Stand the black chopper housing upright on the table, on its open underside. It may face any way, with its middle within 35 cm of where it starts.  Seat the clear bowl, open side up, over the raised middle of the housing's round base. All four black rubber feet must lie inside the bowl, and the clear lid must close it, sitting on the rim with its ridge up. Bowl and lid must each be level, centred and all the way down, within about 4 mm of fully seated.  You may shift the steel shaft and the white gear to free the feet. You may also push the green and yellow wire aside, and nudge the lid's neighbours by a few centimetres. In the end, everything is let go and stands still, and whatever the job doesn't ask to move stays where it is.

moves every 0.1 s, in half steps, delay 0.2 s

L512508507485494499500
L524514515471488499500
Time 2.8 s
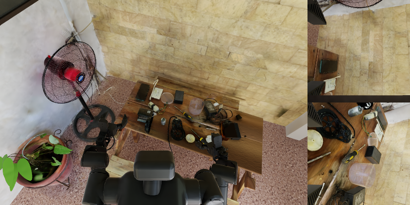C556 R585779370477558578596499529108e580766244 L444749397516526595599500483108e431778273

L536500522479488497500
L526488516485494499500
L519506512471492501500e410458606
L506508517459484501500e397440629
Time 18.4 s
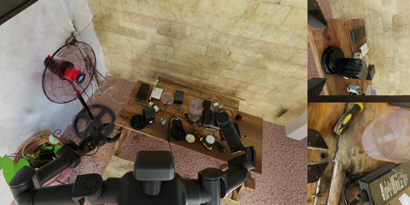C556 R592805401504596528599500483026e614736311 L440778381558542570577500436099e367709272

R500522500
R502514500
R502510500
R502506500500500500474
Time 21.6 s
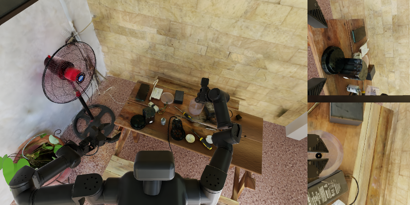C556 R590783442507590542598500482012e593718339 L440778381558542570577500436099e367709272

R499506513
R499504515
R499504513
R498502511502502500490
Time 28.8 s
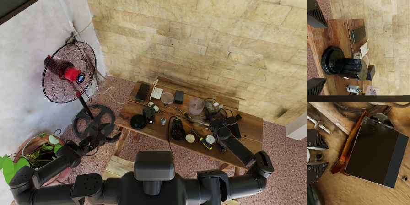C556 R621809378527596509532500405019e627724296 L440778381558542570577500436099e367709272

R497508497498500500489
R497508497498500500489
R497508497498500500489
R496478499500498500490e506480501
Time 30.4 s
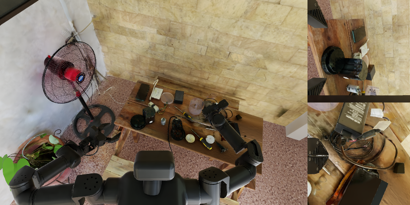C556 R610792404531593519549501413000e619726312 L440778381558542570577500436099e367709272

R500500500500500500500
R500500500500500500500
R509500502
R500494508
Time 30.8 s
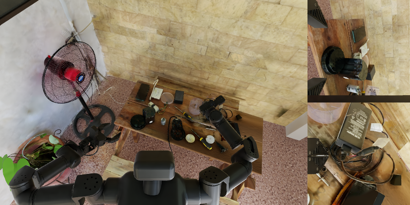C556 R609792406532593519550501414000e616727316 L440778381558542570577500436099e367709272

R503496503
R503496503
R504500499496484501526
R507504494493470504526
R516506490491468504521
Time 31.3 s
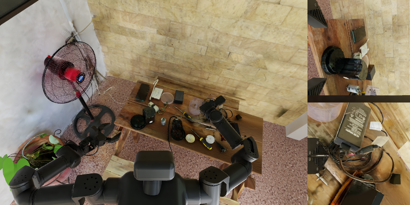C556 R607792407530593520555500417004e617726315 L440778381558542570577500436099e367709272

R517506492491468504508
R513506493491466506500
R513504493491466506500
R514504490491466504500
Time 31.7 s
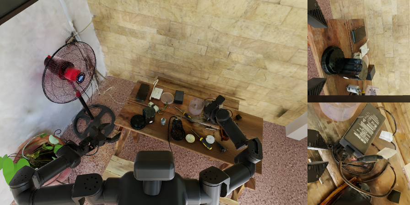C556 R609794405521596521575498434025e619722314 L440778381558542570577500436099e367709272

R513506493491466504500
R515506492491468504500
R511506493491468506500
R508500498495482503500
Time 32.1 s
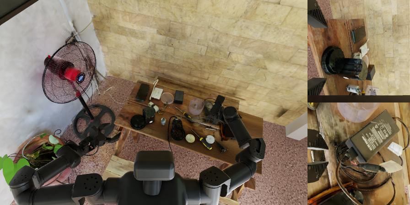C556 R611797403512598518590497456025e619720316 L440778381558542570577500436099e367709272

R508500500496484501500
R505504497495474503500
R507502496495480503500
R508500498495480503500
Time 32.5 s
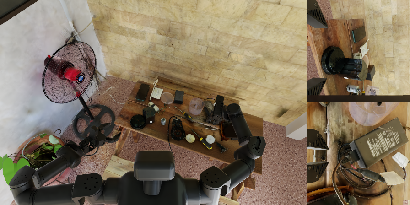C556 R612798401506599515596498472025e617718319 L440778381558542570577500436099e367709272

R505504495493474504500
R505500497495480503500
R502496501498492500500
R502496501
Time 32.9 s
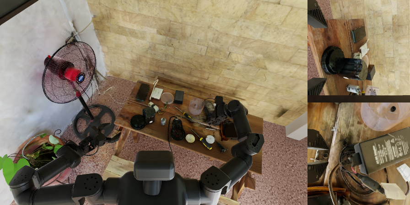C556 R613799400501599511599500488025e614716323 L440778381558542570577500436099e367709272

hold
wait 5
R500524502
R499550502
R498554500
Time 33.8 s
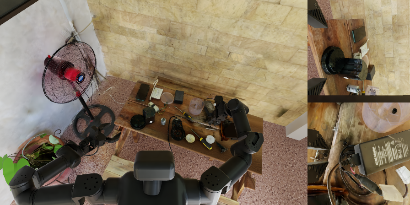C556 R613800401502599511599500488025e613716324 L440778381558542570577500436099e367709272

R500544498
R500528502
R500522500
R500514500
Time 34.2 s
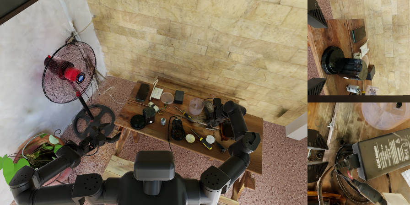C556 R613808401502599511599500489025e612718325 L440778381558542570577500436099e367709272

R500510498
R502506500500500502475
R500506500500500502475e504490499
R502504500500500500483
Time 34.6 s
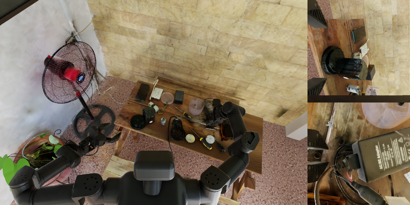C556 R613810402501599511599500489018e611719325 L440778381558542570577500436099e367709272

R503504497500500498489
R503504497500500498489
R501504498500500500489
R501474498500498500490
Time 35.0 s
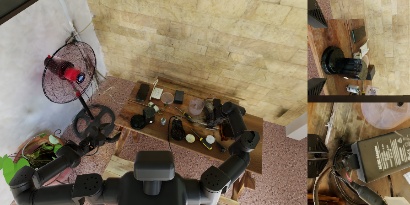C556 R613810402501599511599500488012e612717325 L440778381558542570577500436099e367709272

R501444498
R495424514506494501490
R488422528511492502490
R474432547513488501490
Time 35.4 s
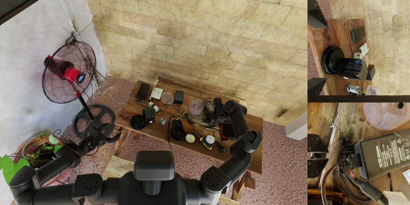C556 R613802401501599511600500491012e613715325 L440778381558542570577500436099e367709272

R460440567517484502490
R454452573517484502490
R458464567515484503490
R460470565513486503490
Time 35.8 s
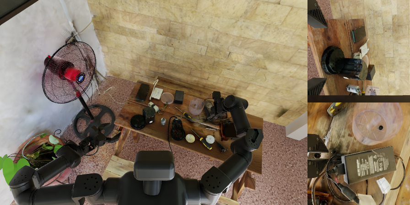C556 R606791414498598522600502502012e611711328 L440778381558542570577500436099e367709272

R477480540508492500490
R475480543508492500490
R470480554513488501490e480478519
R456474566515484501490e475476523
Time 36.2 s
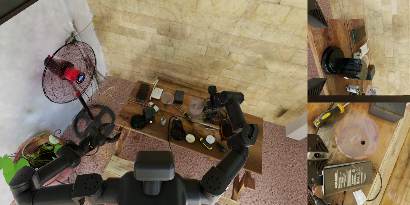C556 R600787424495596528599502510012e606708332 L440778381558542570577500436099e367709272

R479484540508490498490
R475484543508492500490
R475484551511490502490
R467482551511488502490
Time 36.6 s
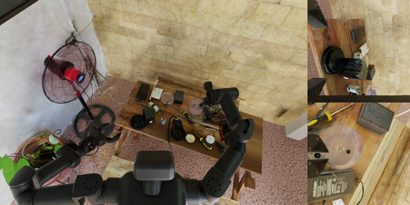C556 R595785432493594533599501517012e602706336 L440778381558542570577500436099e367709272

R477484540508490500490
R488490526506496501490
R491498521506498501490
R491504521504496501490
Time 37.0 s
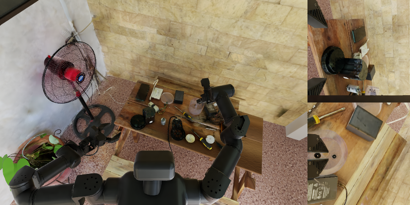C556 R590782440490592538597501524012e598705339 L440778381558542570577500436099e367709272

R488508517504494499490
R491504514
R493504512502498501490
R491504513
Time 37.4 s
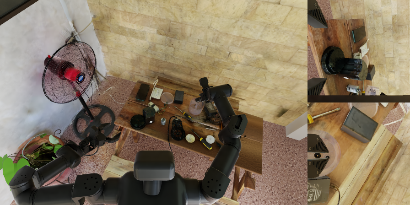C556 R589784443489591541596500526012e596705340 L440778381558542570577500436099e367709272

R495504512502498500490
R493504512504496499490
R494502510
R497502503
